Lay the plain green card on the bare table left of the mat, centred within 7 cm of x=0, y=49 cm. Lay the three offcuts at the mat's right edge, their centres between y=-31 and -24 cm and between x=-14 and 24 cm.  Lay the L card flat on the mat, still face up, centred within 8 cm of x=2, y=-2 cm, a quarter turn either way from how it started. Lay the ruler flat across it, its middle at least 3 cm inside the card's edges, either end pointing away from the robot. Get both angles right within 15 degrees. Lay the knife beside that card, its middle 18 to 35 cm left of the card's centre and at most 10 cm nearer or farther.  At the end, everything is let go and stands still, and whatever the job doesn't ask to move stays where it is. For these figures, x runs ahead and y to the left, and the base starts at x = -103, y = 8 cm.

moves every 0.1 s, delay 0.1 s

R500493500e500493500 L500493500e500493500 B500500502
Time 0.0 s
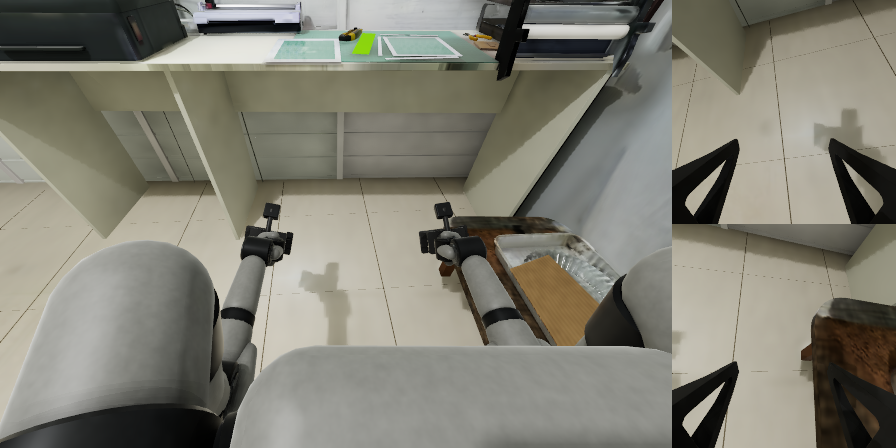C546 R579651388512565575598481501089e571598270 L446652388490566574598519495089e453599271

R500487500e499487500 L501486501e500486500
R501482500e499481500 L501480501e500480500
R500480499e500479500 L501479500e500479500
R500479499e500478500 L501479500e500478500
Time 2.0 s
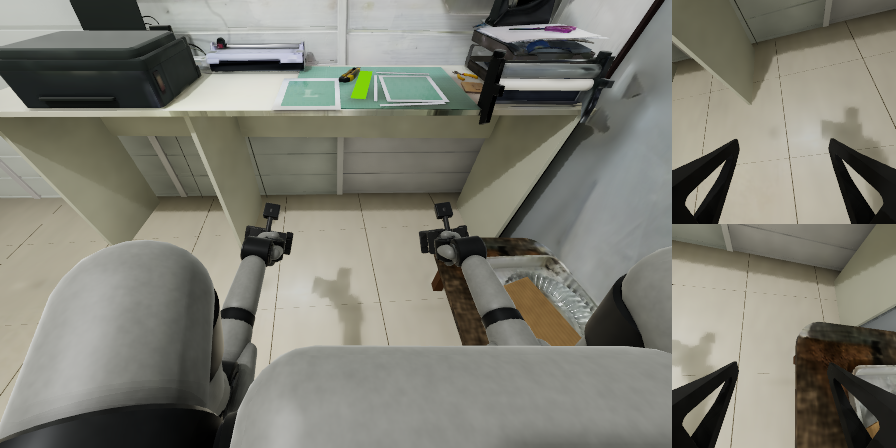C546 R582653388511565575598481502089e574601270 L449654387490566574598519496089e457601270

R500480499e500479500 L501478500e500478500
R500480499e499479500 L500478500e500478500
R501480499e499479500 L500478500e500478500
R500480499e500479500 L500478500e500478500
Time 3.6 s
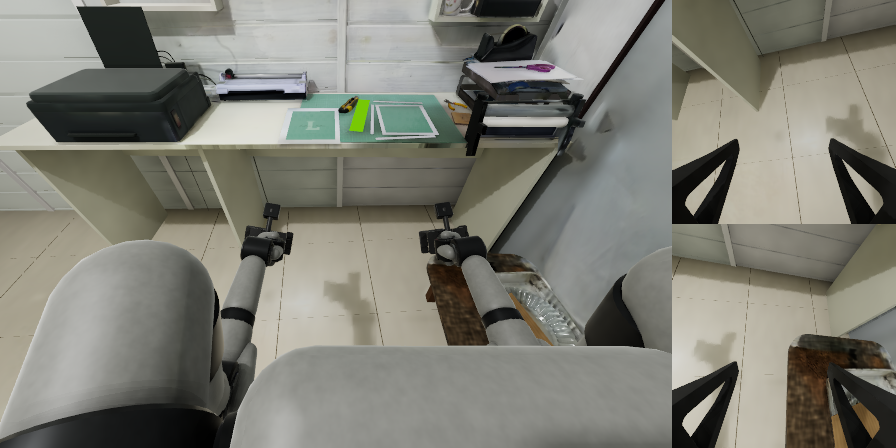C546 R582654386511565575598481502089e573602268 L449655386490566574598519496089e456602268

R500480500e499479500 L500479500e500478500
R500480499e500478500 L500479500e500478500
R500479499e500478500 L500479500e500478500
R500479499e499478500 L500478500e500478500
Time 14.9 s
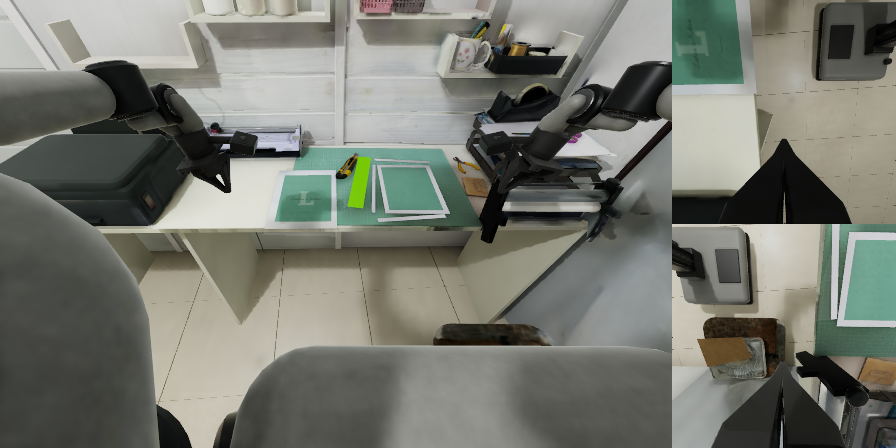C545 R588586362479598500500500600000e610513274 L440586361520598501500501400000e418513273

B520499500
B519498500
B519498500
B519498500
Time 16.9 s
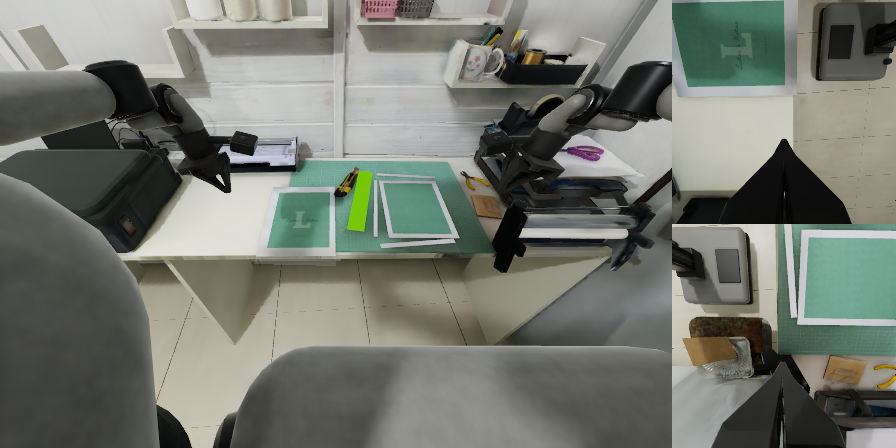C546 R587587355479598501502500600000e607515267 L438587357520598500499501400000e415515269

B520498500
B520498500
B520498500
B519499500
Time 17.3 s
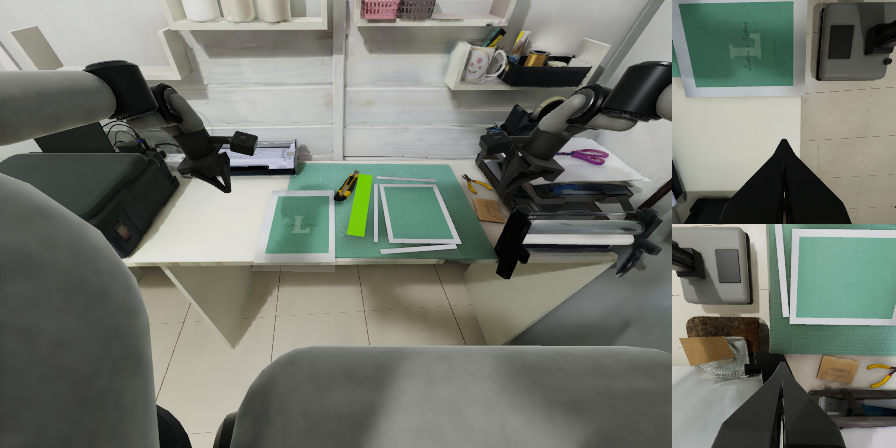C547 R589590358479598501501500600000e610517270 L441590360520598500499501400000e417517272

B519499500
B519499500
B519498500
B520498500
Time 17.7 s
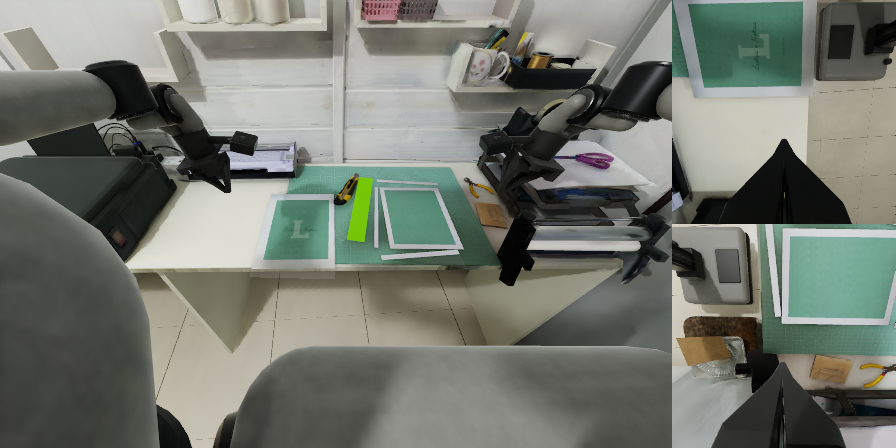C545 R590587362479598500500500600000e611514274 L441587362520598501500501400000e419514273

B520498500
B520498500
B520499500
B519499500
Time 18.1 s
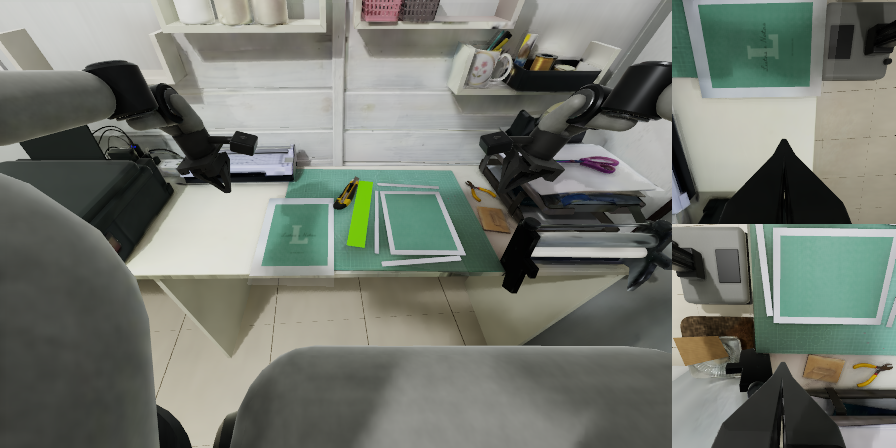C546 R587588361479598501501500600000e608516273 L439589362520598500499501400000e416516274

B519499500
B519498500
B519498500
B520498500
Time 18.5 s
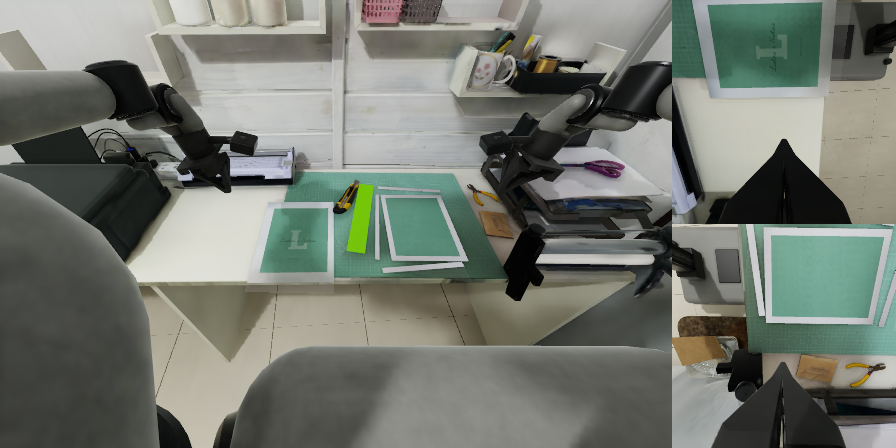C546 R589584361479598501502500600000e609512273 L440584363520598500499501400000e417512276

B520498500
B520498500
B520498500
B519499500
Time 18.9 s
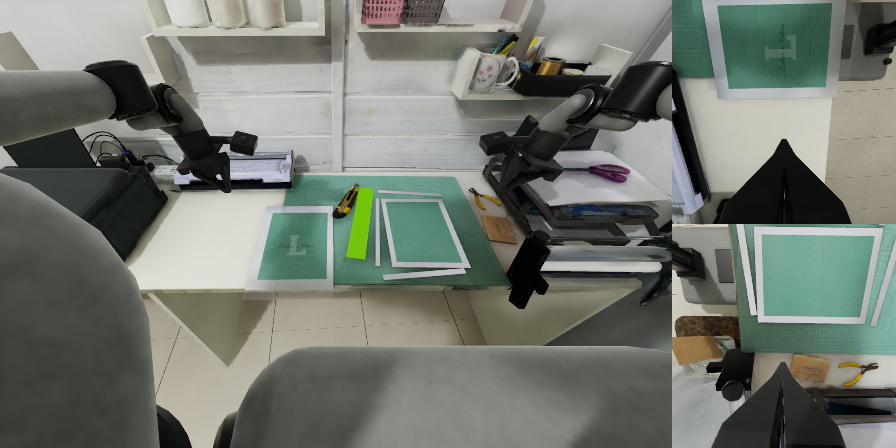C546 R586592361479598501500500600000e607519273 L437592361520598501500501400000e415519273

B519499500
B519499500
B519498500
B520498500
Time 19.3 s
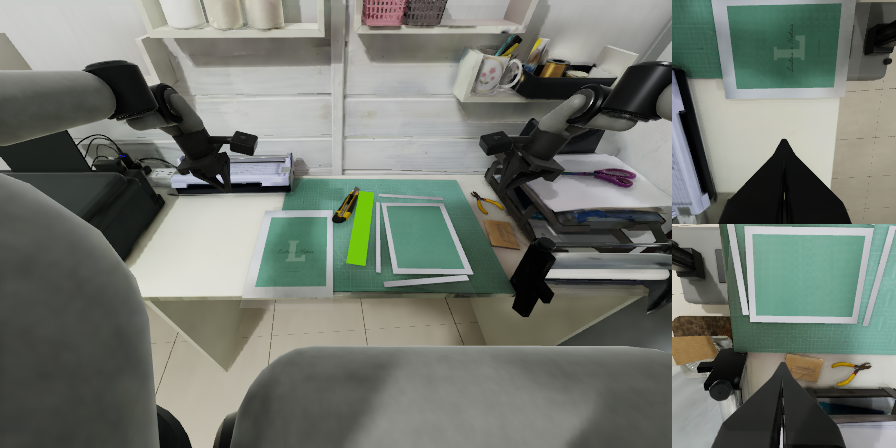C547 R590590359479598500499500600000e612517271 L441590357520598501501501400000e420517269

B520498500
B520498500
B519499500
B519499500
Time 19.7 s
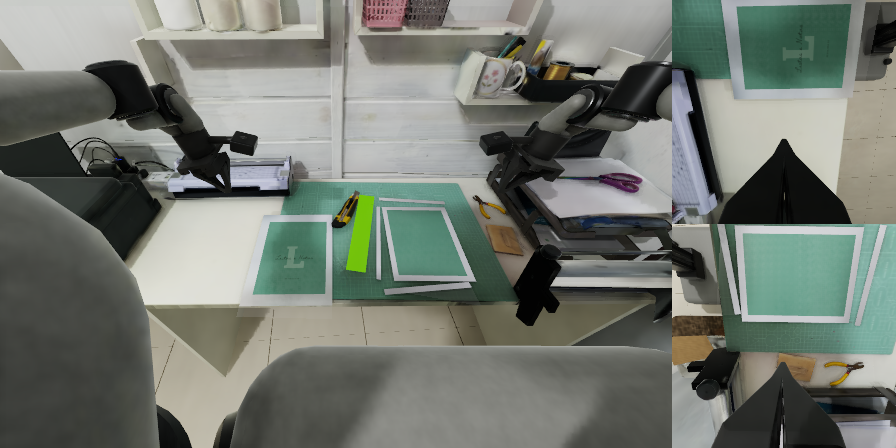C546 R592589361479598501501500600000e613516272 L444589361520598500499501400000e421516273

B519499500
B519498500
B520498500
B520498500
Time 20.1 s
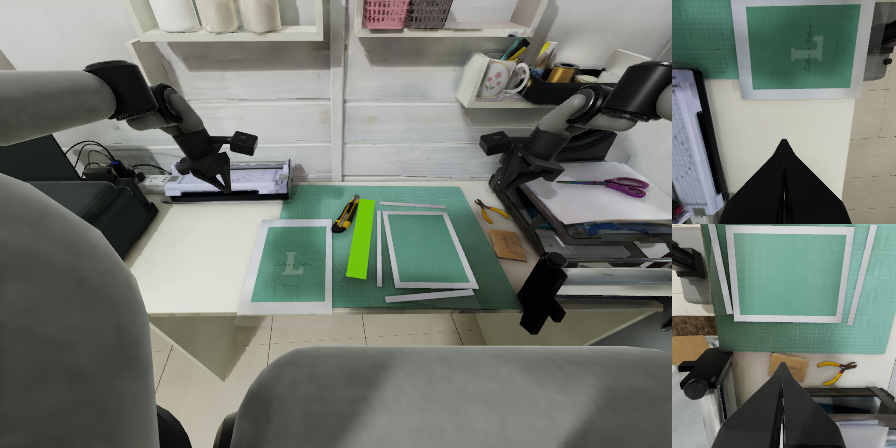C546 R590590360479598501501500600000e611517272 L441590360520598500500501400000e418517272

B520498500
B520498500
B519498500
B519499500
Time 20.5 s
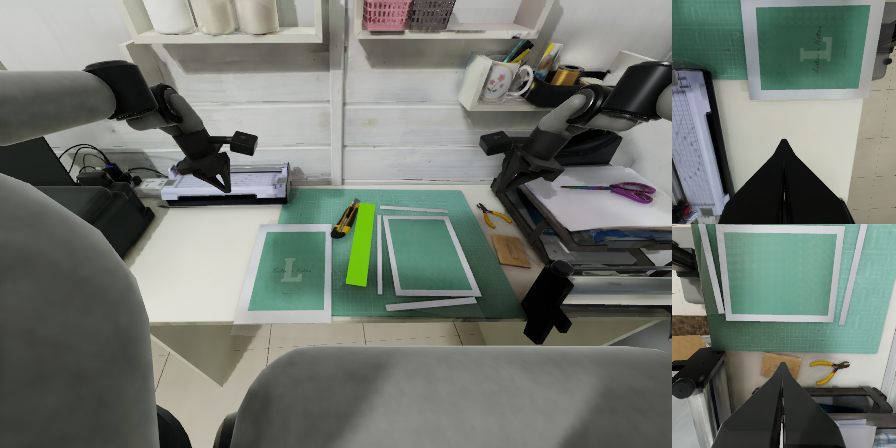C546 R592587354479598501502500600000e612515266 L444587356520598500498501400000e420515269

B519499500
B514499500
B510499500
B505499500
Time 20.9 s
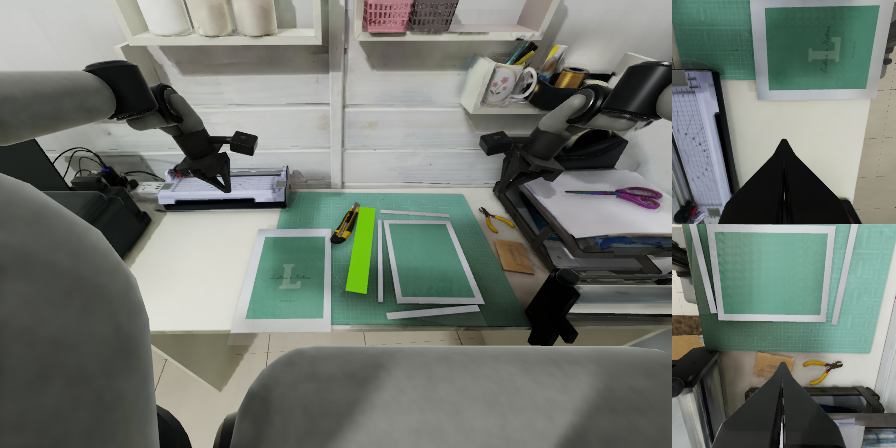C546 R587590360479598501501500600000e608518271 L439590361520598500499501400000e416518272

hold
hold
hold
R493502499500498500500
R485505497501495500500
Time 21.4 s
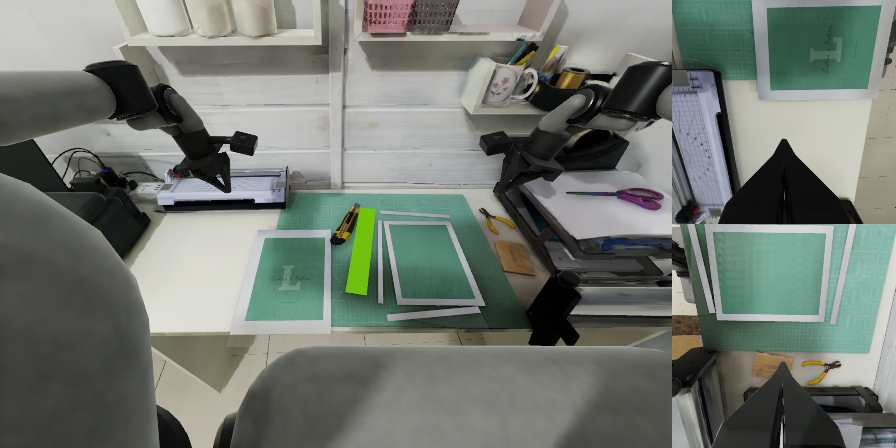C546 R587590359479598501501500600000e608518271 L439590360520598500499501400000e416518272

R467512492503490500500
R455520488504487500500
R445523488505485501500
R443523490505484501500
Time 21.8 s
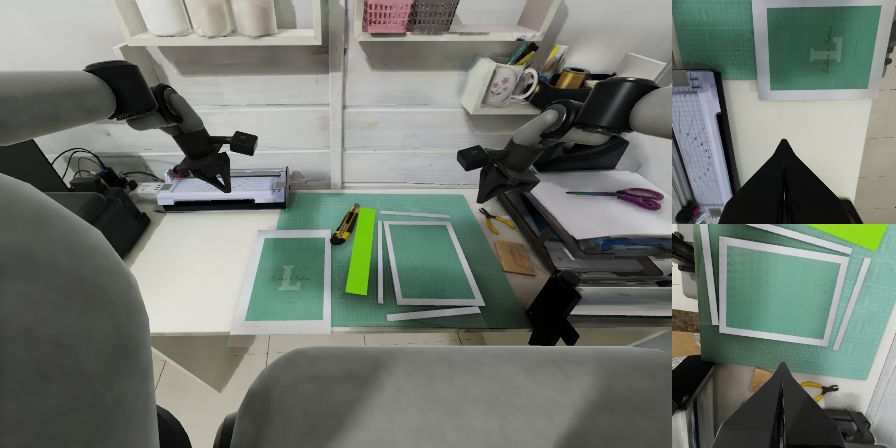C546 R571597354479598499483497599000e608520273 L439590360520598500499501400000e416518272

R439523489506483501500
R439524488506483501500
R439523488505484502500
R439523489505484502500
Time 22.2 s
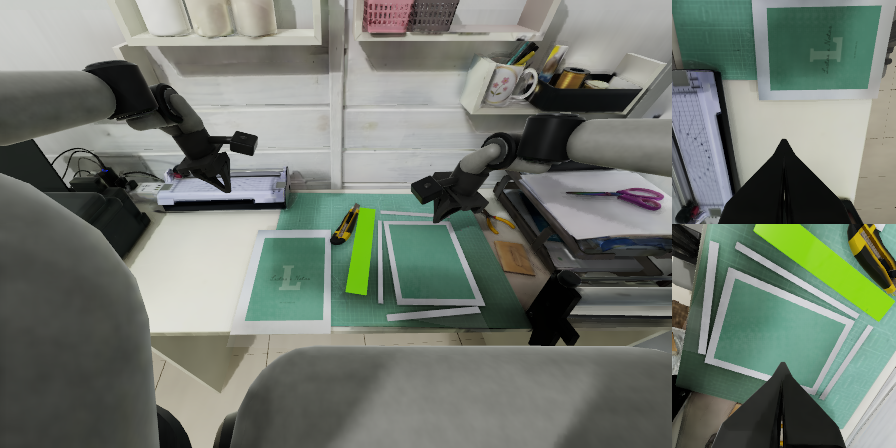C546 R547606349478598499460492591000e605525279 L439590360520598500499501400000e416518272

R438523488506483502500 L503506502500502501500
R436523487506483502500 L506513504500503502500
R436523487505483502500 L515531508501508504500
R435522487505483503500 L522545512501512506500
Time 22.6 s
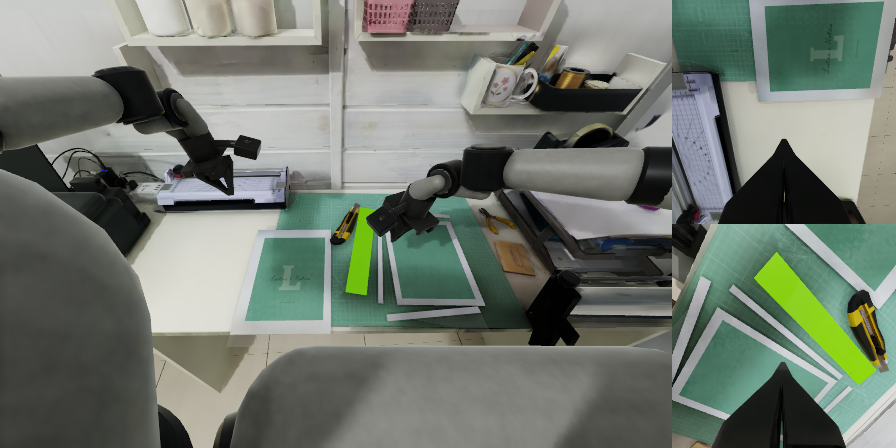C546 R524616343478598500439487578000e599534288 L441595362517598501494502400000e417522276

R436522487506483503500 L527556513501514508500
R438523488506484502500 L529560513501515508500
R440522488505485503500 L529557512500515507500
R442520489504485503500 L527553511500514507500
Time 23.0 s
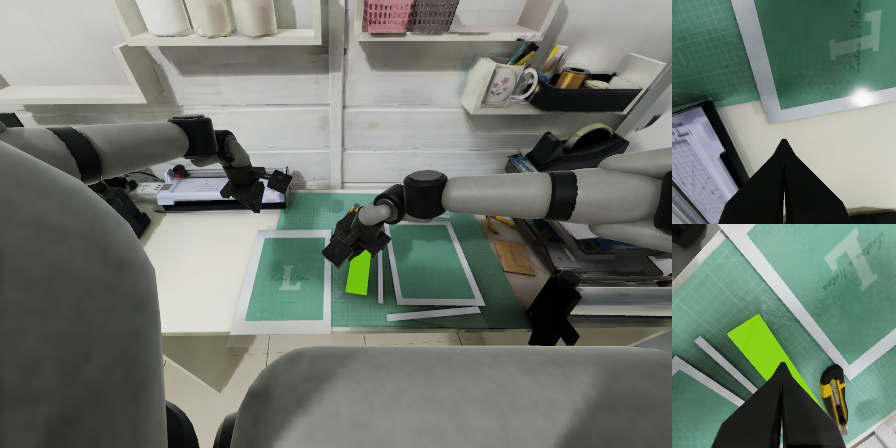C546 R500625337477597500423482561000e588544297 L451617368506600500475502403000e422532286

R458514492503489502500 L521539508501510505500
R471509494503493502500 L515526504501506503500
R486503499502497502500 L506511503501503502500
R496502502 L499503502
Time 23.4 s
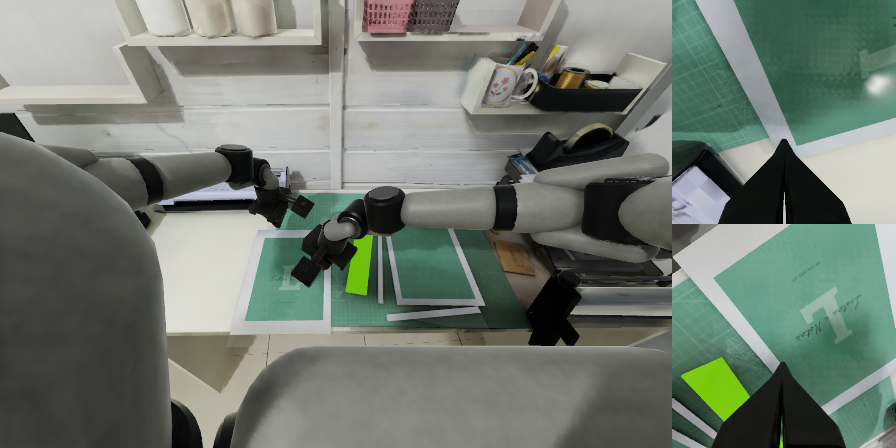C546 R488629334475597500417479552000e580549302 L458629370501600500465501406000e426540292

R499501503 L497500502
R498500503 L497500501
R498500503 L497499501
R499500502 L498499501
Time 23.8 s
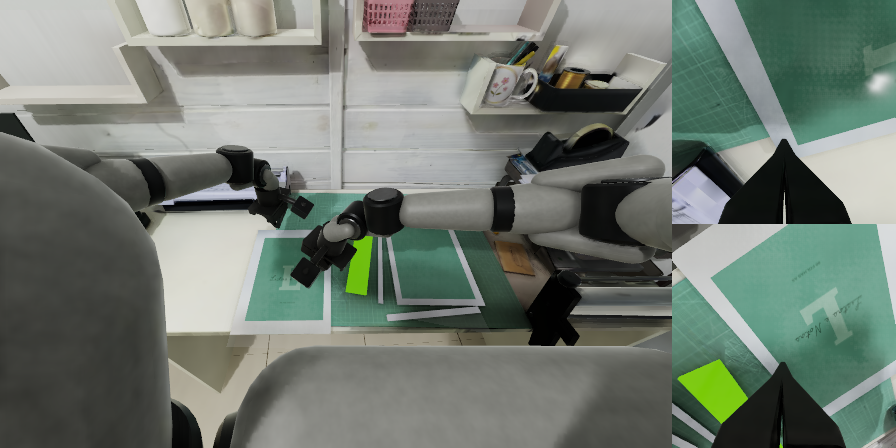C546 R488630335475597500417478552000e580550302 L458629370501600501465501406000e427540292

hold
hold
hold
hold
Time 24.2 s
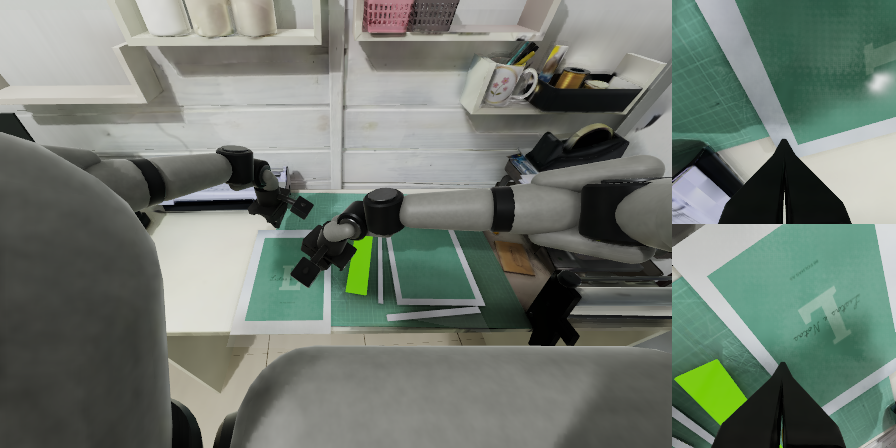C546 R488630335474597501418478552000e579551302 L457629370501600501465501406000e427541292

hold
R498506499 L499507499
R497513498 L497515498
R496518496 L498520496
R496518496 L500522495
R497513498 L501516498
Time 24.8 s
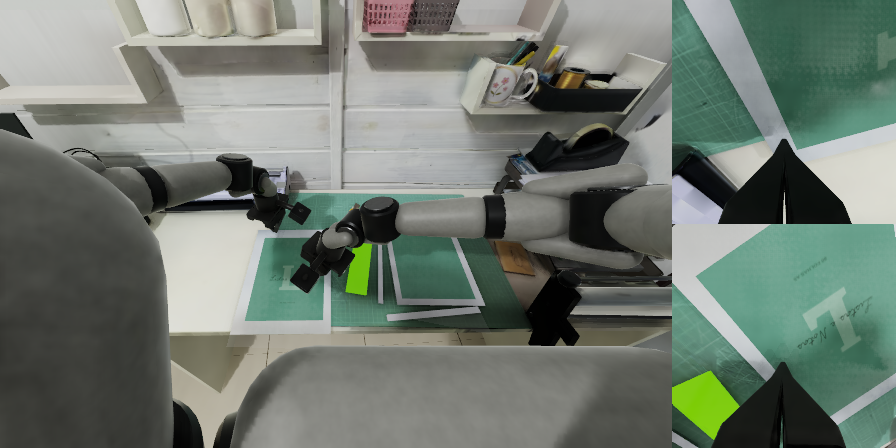C546 R487636335474597501418478552000e578553302 L455635370500600501465501406000e427543292

R498508499 L502510499
R498505500 L503506500
R500507499 L503506500
R502507499 L503505499
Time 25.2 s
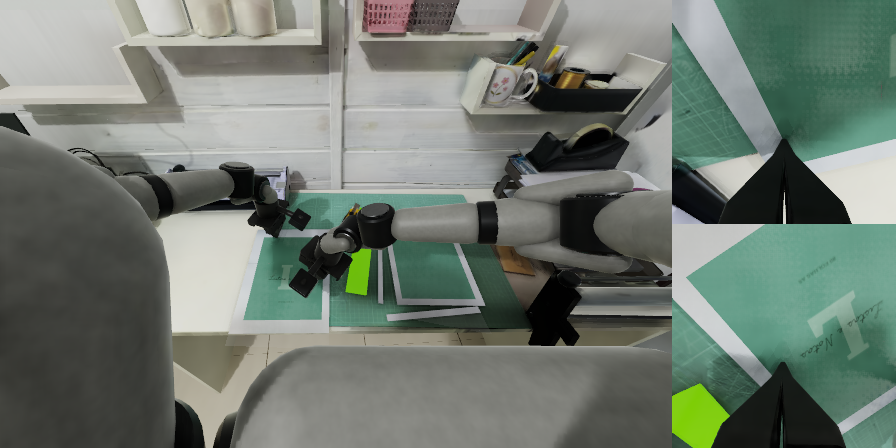C546 R486638335473596502417476551000e577555302 L455638370500600502465501406000e428545293

R503506498 L503504498
R504506498 L504504498
R504507498 L504504498
R504506498 L503504497
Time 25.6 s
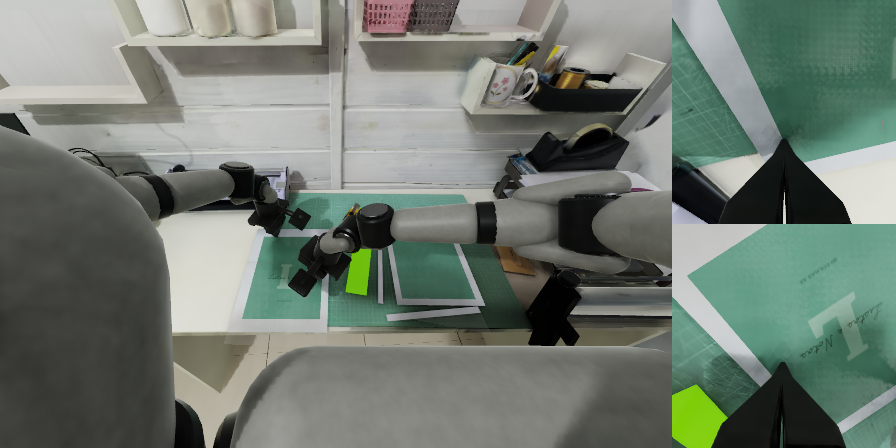C546 R485638335473596502417476551000e576555302 L455638370500600502465502406000e428545293

R504506497 L503504497
R504506497 L503504497
R504506497 L503504497
R504506497 L503504497
R505506498 L503504497
R504506497 L503504497
R504506497 L503504497
R504506497 L503504496
R503506499 L499504496
R501506500 L496504495
R495505503 L485504493
R492504506 L476504490
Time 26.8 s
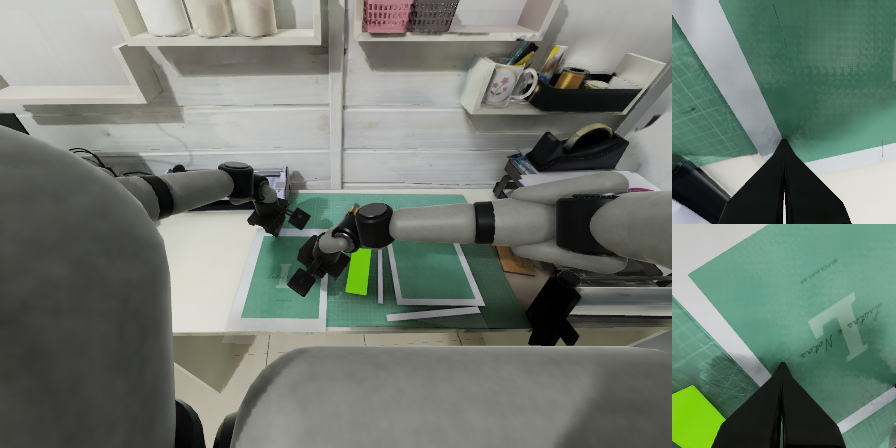C546 R484638336473596502417475551000e575556303 L454638371500600503464503407000e427545292

R489503508 L467504487
R487503509 L461504484
R492503506499500497500 L468504487498498500500
R491503505498500497500 L469504485498498501500
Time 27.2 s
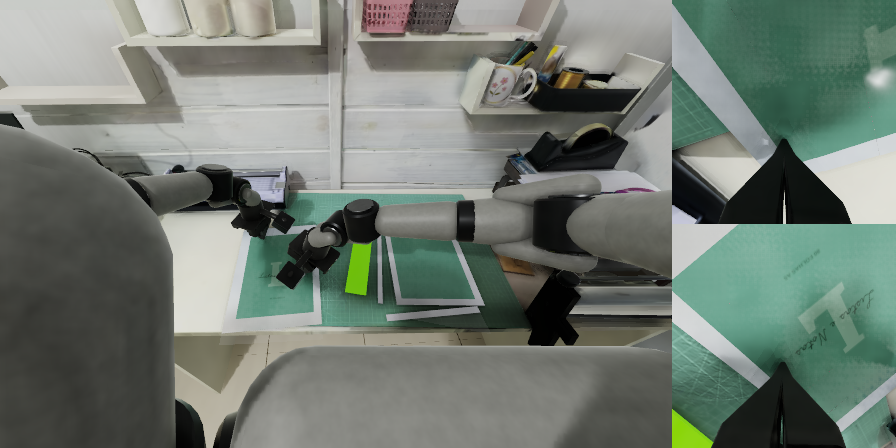C546 R477638340471596503418474551000e569558304 L443638367501600503463503407000e423544289

R489503506498500497500 L466504482
R491503505498500497500 L467504481
R491503504498500497500 L470504477
R490503506498500497500 L471504473
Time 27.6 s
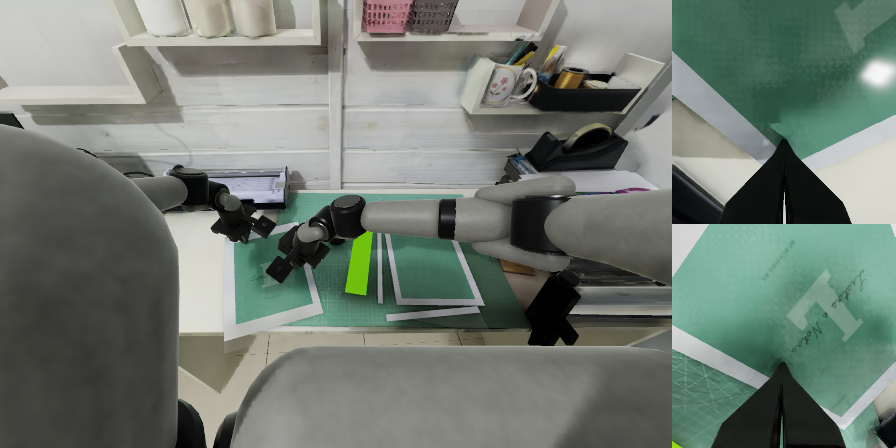C546 R472638343472596503418474551000e563559306 L433638363501600503464503407000e419542284

R494503504498500497500 L476504477
R494503502497500497500 L479504475
R492503505498500497500 L480504470
R492504507498500497500 L479504462
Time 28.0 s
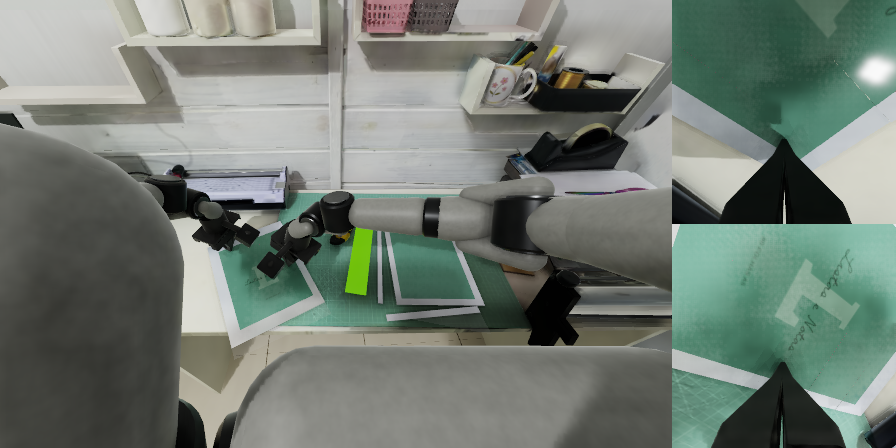C546 R467638347472596503418474551000e558560306 L424638355500600503464503407000e416538279

R491503504498500497500 L483504461
R494503503498500497500 L490504460
R495503502498500498500 L494504459497499500500
R497503502498500498500 L501504459
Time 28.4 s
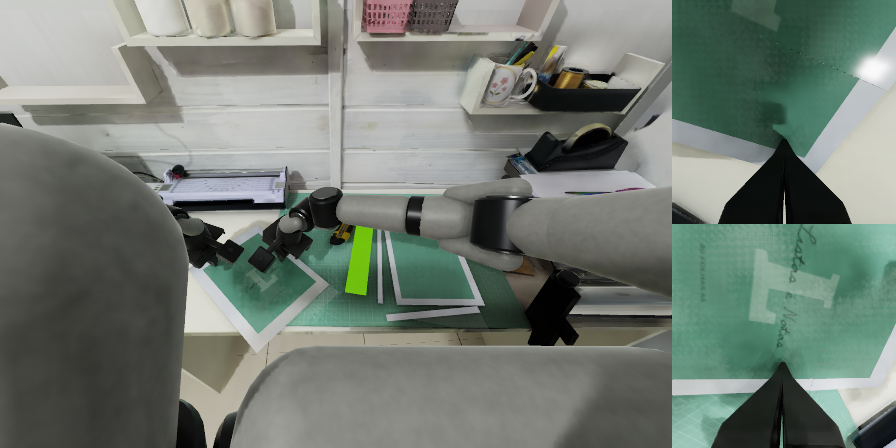C546 R462638350472596503418474551000e552561307 L419638342500600503463503407000e412533271

R499503502498500497500 L504503460
R500503502498501497500 L510503460
R501504501498501497500 L512503460
R503504501498501497500 L518503462
